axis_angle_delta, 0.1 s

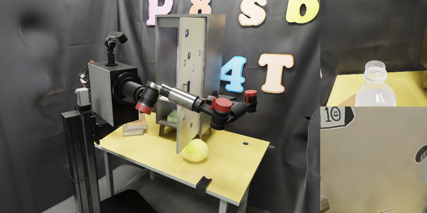R 415 -326 479, 0 100 -9, 100 0 0, 69. L 318 418 321, 97 26 0, 26 -97 0, 70. Camera -550 -1216 902, 55 76 -34, 81 -59 0

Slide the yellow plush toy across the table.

right position: 5.9 0.8 -5.4; rotation: -0.59 0.02 -0.81 8.1; gripper: 7.0
left gripper: 6.9
